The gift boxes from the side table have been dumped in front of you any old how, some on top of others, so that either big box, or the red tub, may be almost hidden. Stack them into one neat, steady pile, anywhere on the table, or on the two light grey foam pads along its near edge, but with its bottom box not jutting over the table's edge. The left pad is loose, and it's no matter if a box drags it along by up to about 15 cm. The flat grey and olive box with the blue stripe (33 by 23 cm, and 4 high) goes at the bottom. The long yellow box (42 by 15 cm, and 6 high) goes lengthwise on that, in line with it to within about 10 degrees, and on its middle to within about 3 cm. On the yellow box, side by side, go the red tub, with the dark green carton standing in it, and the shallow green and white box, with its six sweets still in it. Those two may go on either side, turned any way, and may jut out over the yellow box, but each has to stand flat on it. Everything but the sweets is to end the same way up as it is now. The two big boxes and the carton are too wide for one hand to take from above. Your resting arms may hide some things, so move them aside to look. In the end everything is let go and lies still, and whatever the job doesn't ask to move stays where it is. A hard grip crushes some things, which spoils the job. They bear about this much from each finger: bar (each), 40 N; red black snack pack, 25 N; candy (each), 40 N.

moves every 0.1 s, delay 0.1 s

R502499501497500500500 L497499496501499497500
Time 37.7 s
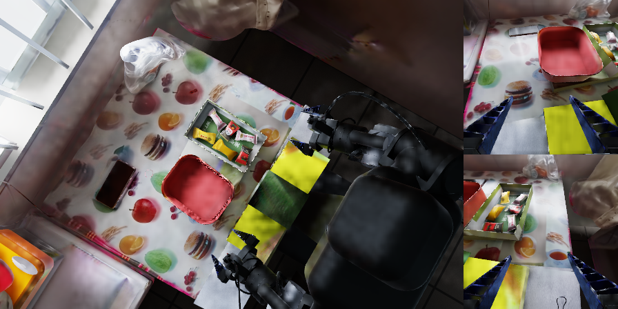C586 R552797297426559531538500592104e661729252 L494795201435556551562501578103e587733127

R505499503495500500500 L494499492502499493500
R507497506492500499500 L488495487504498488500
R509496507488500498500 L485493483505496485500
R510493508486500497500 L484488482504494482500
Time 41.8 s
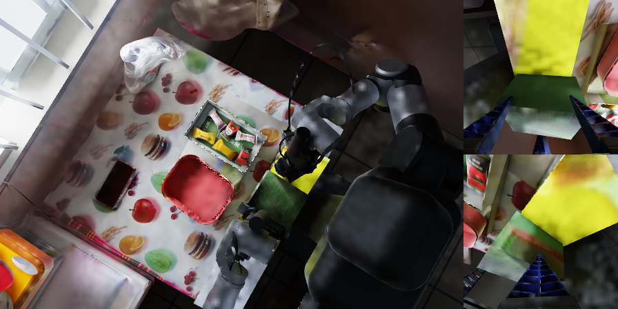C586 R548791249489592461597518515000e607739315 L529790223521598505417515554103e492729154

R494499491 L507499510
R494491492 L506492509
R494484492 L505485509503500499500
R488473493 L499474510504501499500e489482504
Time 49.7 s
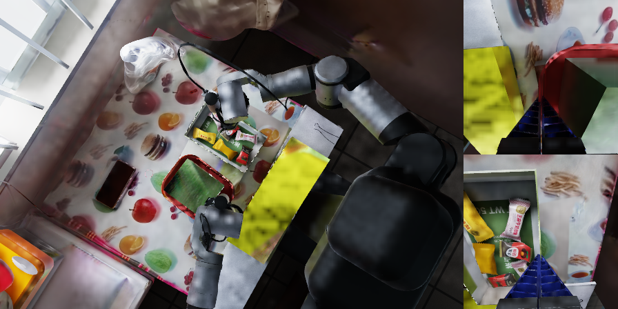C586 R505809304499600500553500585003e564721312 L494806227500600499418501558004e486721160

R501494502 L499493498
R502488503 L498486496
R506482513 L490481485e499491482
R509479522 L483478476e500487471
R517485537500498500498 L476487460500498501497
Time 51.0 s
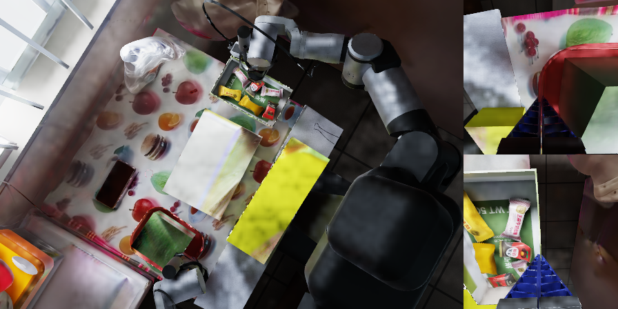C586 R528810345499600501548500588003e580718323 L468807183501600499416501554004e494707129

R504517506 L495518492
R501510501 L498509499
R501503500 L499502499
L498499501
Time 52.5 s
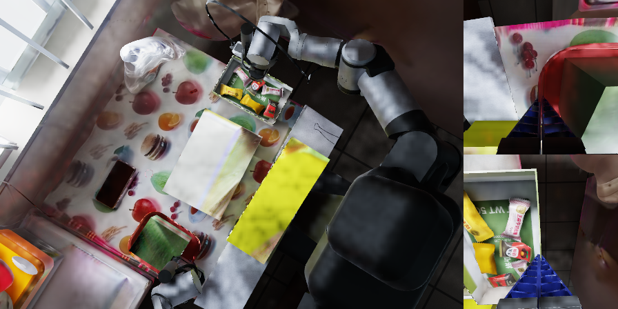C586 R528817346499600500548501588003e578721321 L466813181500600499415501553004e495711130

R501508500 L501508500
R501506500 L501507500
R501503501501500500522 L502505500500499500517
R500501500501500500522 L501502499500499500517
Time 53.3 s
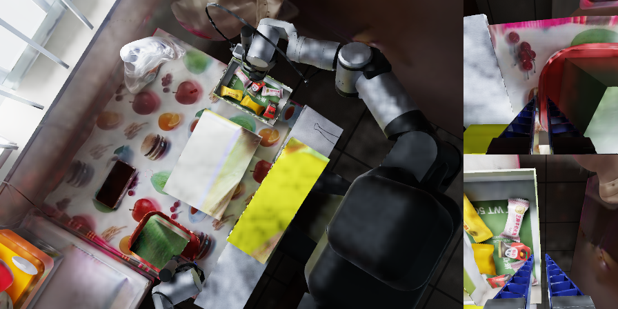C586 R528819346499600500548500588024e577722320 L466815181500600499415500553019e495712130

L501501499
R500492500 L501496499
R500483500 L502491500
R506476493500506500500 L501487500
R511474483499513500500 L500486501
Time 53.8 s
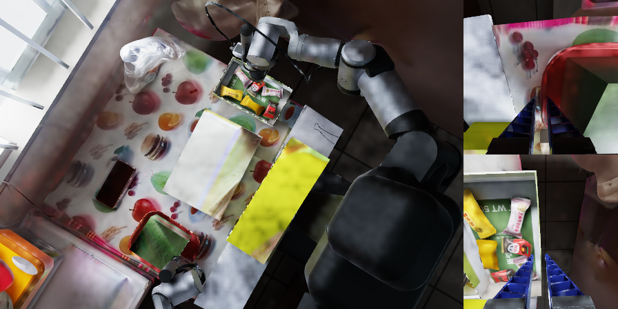C586 R529813345500600500552500585024e582720323 L467813181501600499415501553019e495710129

R519483472497518500496 L503482502
R523490466497522500500 L506478503501500500500
R527495463497523499495 L513477504502500499500
R525497463496523499500 L519478503502500499500
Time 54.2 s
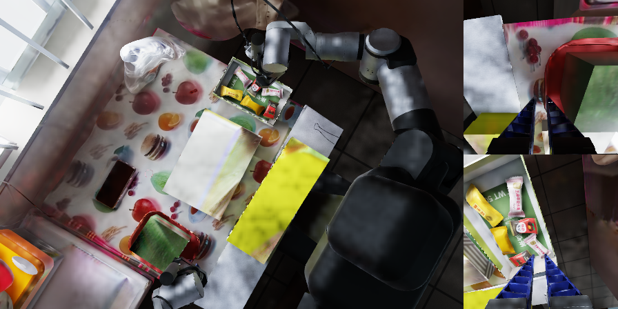C586 R536808334500600497574502567020e593718327 L469806181501600500415501552019e496706127

R525497464496524499495e533504501 L527483504503501499494
R525497464497525499500e534504499 L532487506504501498494
R525497464497524500495 L535493505503501498493
R524496464497524500500 L535497505503501498500
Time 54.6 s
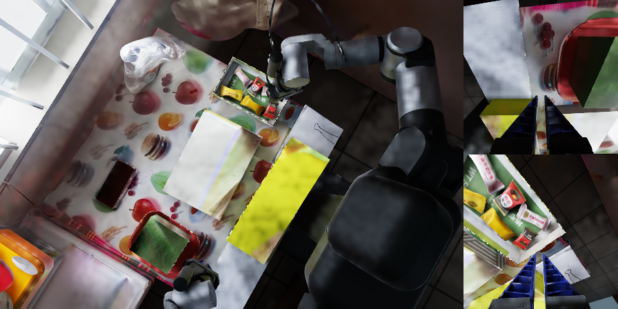C586 R547806318499600493594504534014e607718328 L480800183503600504415501552014e498699123

R525496465497524499500 L536500506504501497500
R525496464497524500500 L536502505504501498500
R525497464497524500500 L533503504503501498500e508503492
R526497463496524499500 L531503503502501497500e508505493
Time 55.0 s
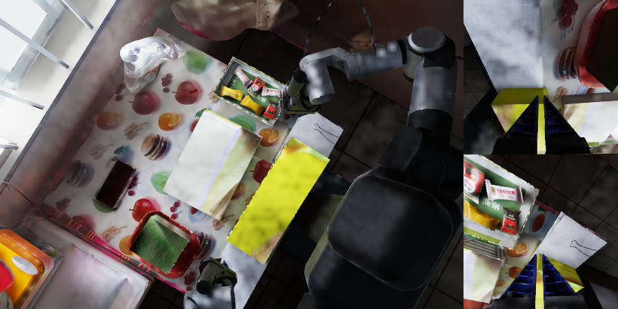C586 R557805303496599489600504496012e620716327 L494800185506599509415500553011e500697120

R525496465496524499495 L526502504502500498495
R524496466497523499495 L523502504503501499495
R521497470498519500500e526503488 L520502504
R518497474498516500500e524504487 L516501502501500498500
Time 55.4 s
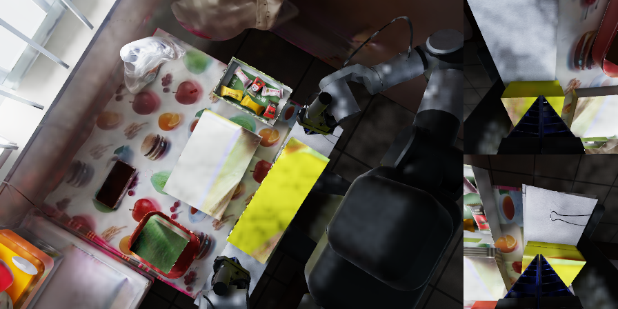C586 R567803288492599487591502458004e631714324 L505801186508599512416500554002e503699118

R513498481498512499496 L512501502501500498496
R509499487498507500500 L510501501
R504500494499504500500 L506500501
R502500499 L503500501
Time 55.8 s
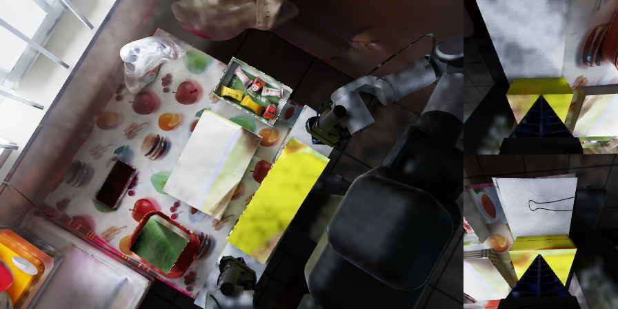C586 R571802281491599486585500447000e637715321 L509802187510599513416501554000e503700117

hold
hold
R501505500 L502505502
R502510499 L503510502
R502519497 L503517501
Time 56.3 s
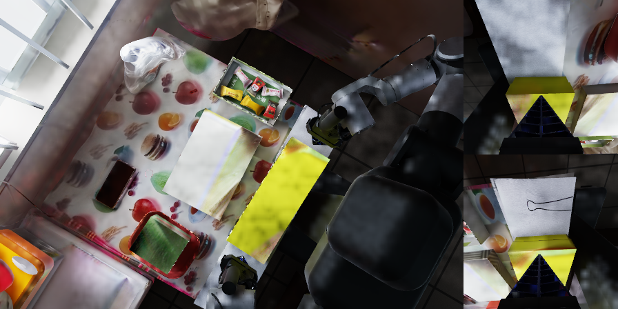C586 R571803281491599486585501447000e637716320 L509803188510599513416501554000e503702118

R502524498 L502523500
R502524499 L502523499
R502522500 L501521499
R499513496 L502512504
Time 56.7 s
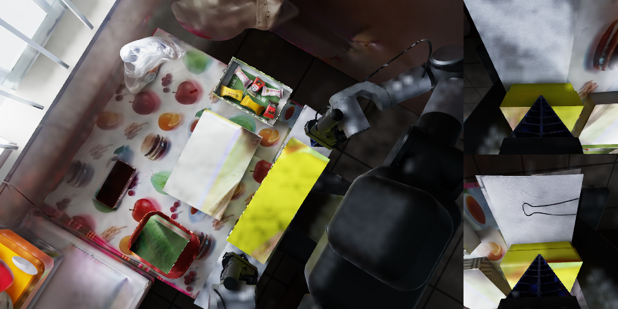C586 R571813281491599486585500447000e637722317 L510813188510599513416501554000e504709119

R496504492 L505504508
R493500491 L506500510
R493500490 L506499511
R494500491 L506499510
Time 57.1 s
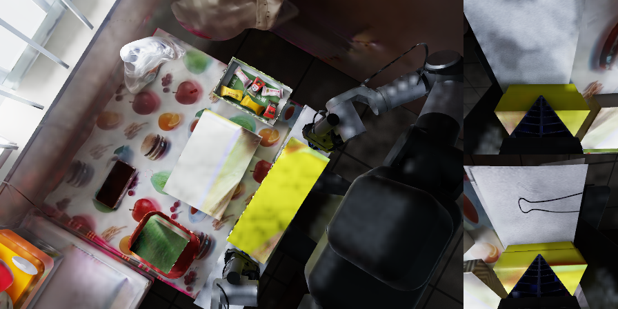C586 R570814279492599487584500446000e636726316 L512814190510599512416502554000e505713120

R493499489 L507498512
R493491489 L506490512503501499500
R492483490497500502500 L506482512504501499500
R488473493497499503500e497497503 L503472514504501499500
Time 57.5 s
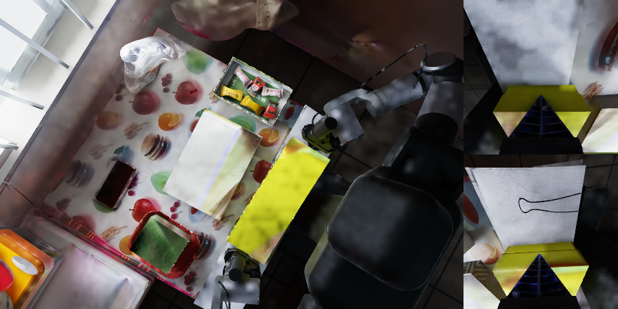C586 R570813278493599489584499446000e634727315 L511813190508599510415502553000e504714121

R485467495498499503500e494497505 L500466516504501498500
R472464502498499503500 L488462522504500499500e492488503
R460462508498498503500 L478462527504500499500e490492507
R448473516498498503500 L467472533505500500500
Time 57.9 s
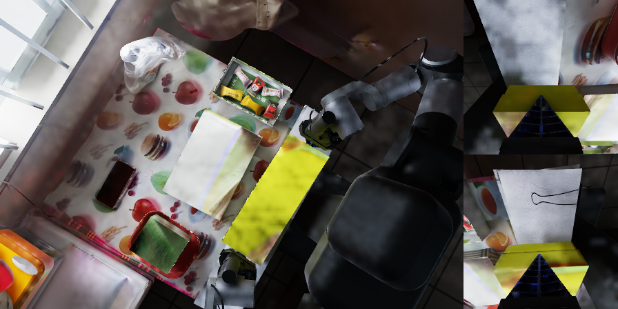C586 R564801281494599488585499447000e629725319 L507801192509599509415503552000e501708121

R442485517497497503500 L462484535504499500500
R440494519498497503500 L461493536504498499500
R441498518498498503500 L460497536504498499500
R442501517497498502500e452511496 L460499535504498499500
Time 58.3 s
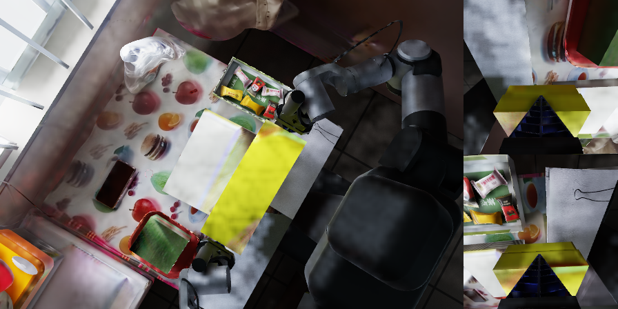C586 R541797294493599489587500450000e609727323 L486797203508599510413502550000e495711130

R442501517497498502500 L461499535504498499500
R444501516497498502500 L462500534503498499500
R446501515497498501500 L464500534503499498500e489517536
R454500511497498501500 L470499530503499498500e492514532
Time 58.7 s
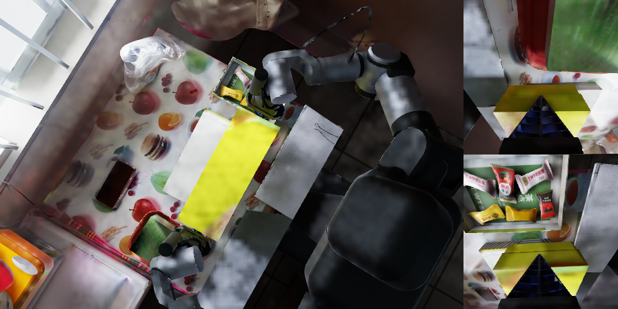C586 R522798304493599488588500452000e593729321 L471798211508599511412501547000e491716141

R460499507497498502500 L475498527504498499500
R470500502498499502500 L483497523503500500500
R477499498 L489496519
R485499494498499502500 L498496516503501499500
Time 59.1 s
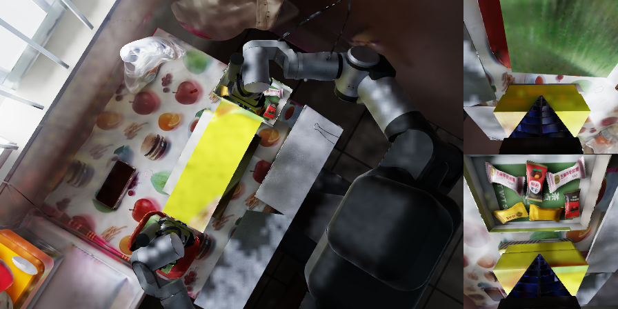C586 R510799310494599488588500453000e580727319 L460799217508599511411502545000e488720150

R490498491498499502500 L503496513503500499500
R493498490498499502500 L505496512503501499500
R493497490498498502500 L505496512503501499500
R493497490498498502500 L505496512503501499500
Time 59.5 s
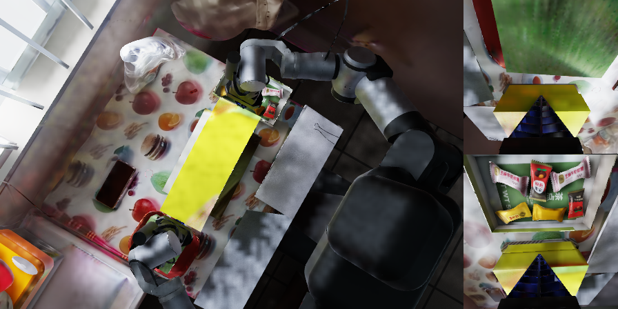C586 R509799311494599488588500453000e578726318 L459799217507599511411502545000e488720152

R493497490497499502500 L505496512503501499500
R494498490497499502500 L505496512503501499500
R494498490 L505496512503501499500
R494498490 L505496512503501499500
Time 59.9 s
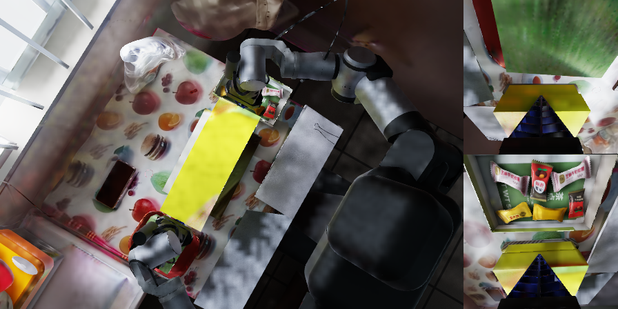C586 R509799311494599487589500454000e578727318 L459799217507599511411502545000e488720152

R494498490 L505496512503501499500
R494498490 L505496512503501499500
R494498490 L505496512503501499500
R494498490 L505496512503501499500
R494504489 L506502511503501499500
R493510489 L506508510503501499500
R494514488 L507512510503501499500
R495514489 L506512511503501499500
R495510489 L506508512504501499500
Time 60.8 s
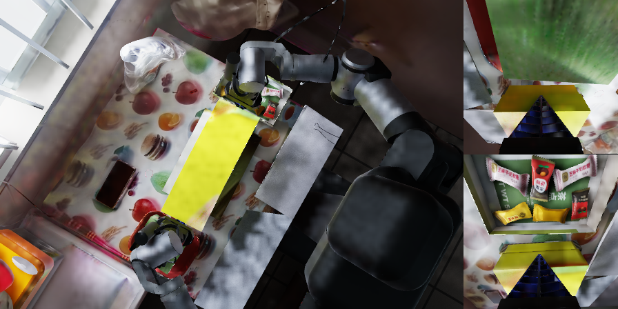C586 R508804311493599487589500454000e578728317 L459804217507599511411502545000e489722152

R495506489 L505504512504501499500
R496503494 L502500508503501499500
R499501499 L500498503503501499500
R502500505 L497498497
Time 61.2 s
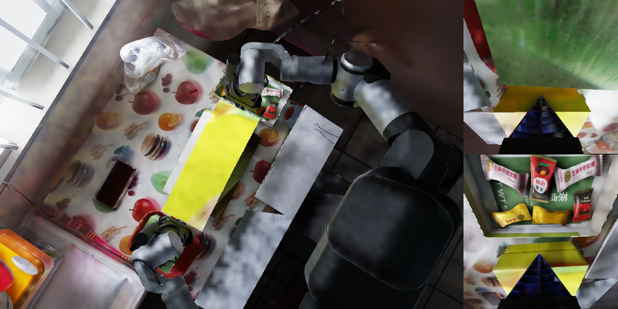C586 R508806311493599487589500454000e578729316 L459806217508599512411502545000e489722152

R505500510 L494498492
R506501513501495500514 L494494493
R507502511502490500506 L497490496
R507501513502485500500 L500485497500500501514
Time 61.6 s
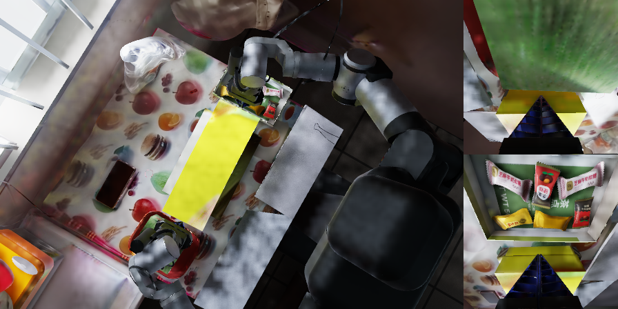C586 R510806314492599486592501460006e579728317 L458804215509599514411501546000e489721150

R510502516502481500500 L500483496499500501505
R511502519503479500506 L502483491499501501500
R512502520503477501506 L503482488499502501500
R512502521503476501506 L504485480497502502507
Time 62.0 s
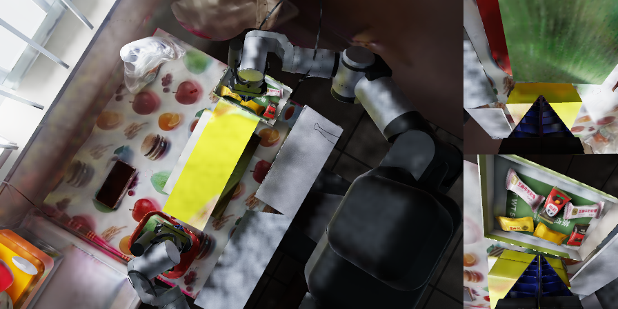C586 R514807320496599487599503490006e578725318 L459798212508599513411501546001e489718146

R512503522503476500500 L506488476497502502507
R512502520503476500506 L507493472496502502507
R512502520504477501500 L508496471496502502505
R512503521504476501505 L508499472496502502506e509495480
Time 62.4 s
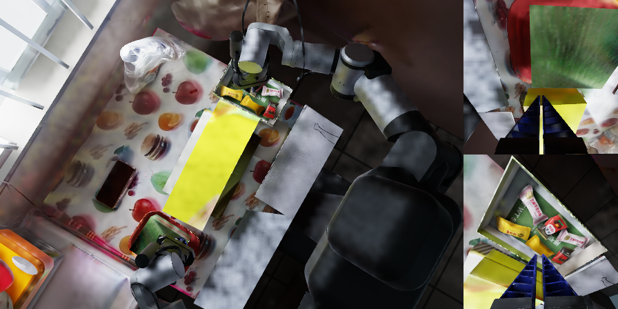C586 R519808329498600491596504528013e577723319 L461794201505600508413501549007e491713138

R512503521503476501500 L506500474497502502500e510496482
R512502521503476500505 L507501476497502502505
R512502521504476500500 L505502477497502502500
R510502520504477501505 L505502481498502501500
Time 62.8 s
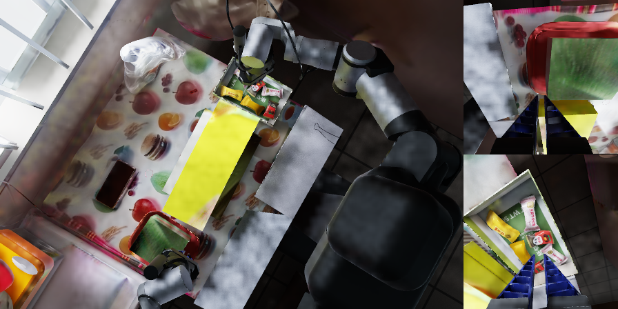C586 R523809337500600495579503562019e578721321 L464794191503600503414501551014e494711131

R511502520503477501500 L503502483498501502500
R511503516502481501500 L503501487498501502500
R509503514502485500500e507504501 L503501489
R507502510502489500500e505504500 L501501492499501501505
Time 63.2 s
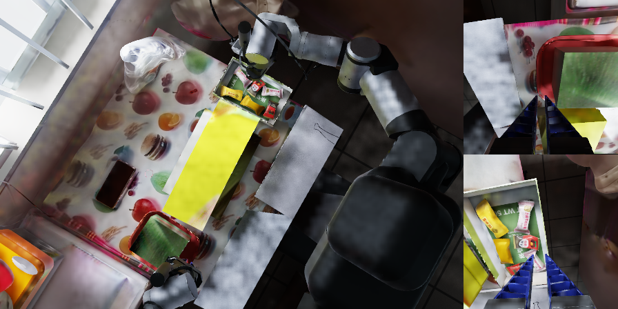C586 R527809345500600500553500585022e580720322 L466796184501600500415501553015e496708127

R505502505500493500500 L501500493499501501505
R504502504500496500500 L500499497
R502501502
hold
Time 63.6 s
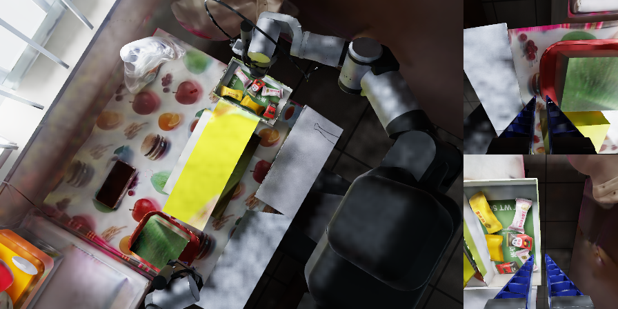C586 R528810346499600500547500588022e581721322 L466796182501600499415501553019e497707126

hold
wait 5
R500504499 L500508499
R500507498500501500500 L500516499500499500500
R501513497 L503529498
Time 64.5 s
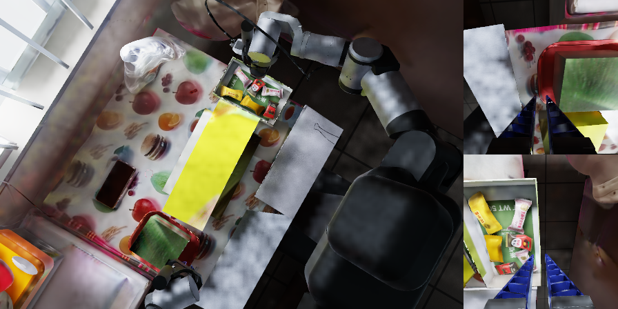C586 R528811346499600500548501588022e581722322 L465798182499600499415500553019e497709126

R501517498 L502536498
R501516499 L503534498
R501513499 L502529498
R500510500 L502522498
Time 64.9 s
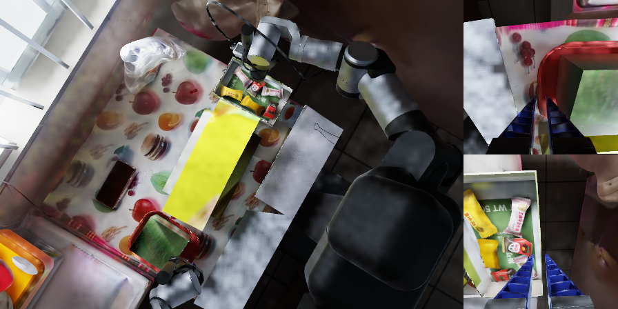C586 R529816346499600500548501588022e579724320 L465810182499600499415500553019e498715128

R500509499 L503519498
R500504500501500500478 L502511499500499499480
R499501500500500500478 L502505499500499499480
R499500500500500500491 L501501499500500499492
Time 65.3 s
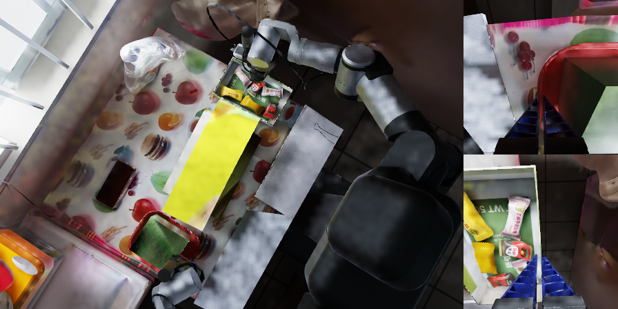C586 R529819346499600500548500588006e579725319 L466815182500600499415500552006e498718129

R500500500 L501501500
hold
L501501500
R500494500 L501494499
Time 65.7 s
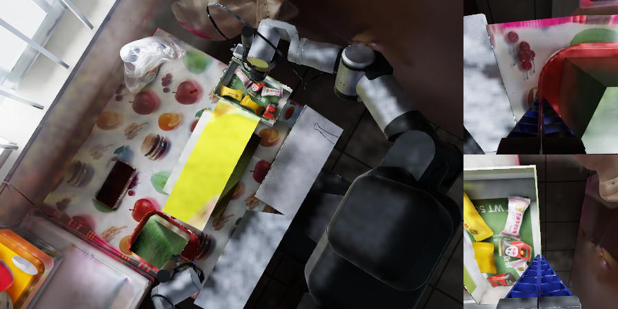C586 R529819346499600500548500588003e579725319 L466815182500600499415501553004e498718129

R500487500 L501488499
R500474502 L499473498
R500466502 L497462499
R499454503 L496450499e500476490
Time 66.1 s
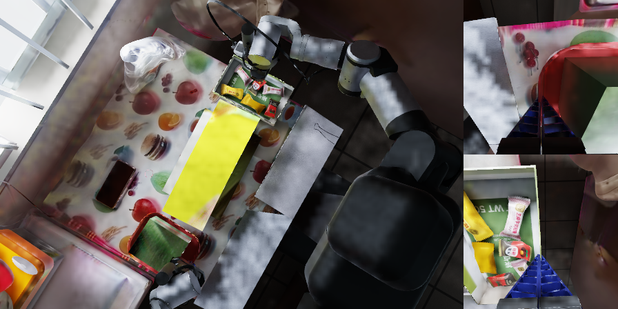C586 R530810346500600500549500587003e582721323 L466806180502600499415502552004e498713127

R498445501 L497442501e500473490
R491442493 L504445512
R487446484 L510450523500499501497
R476469466 L522473541
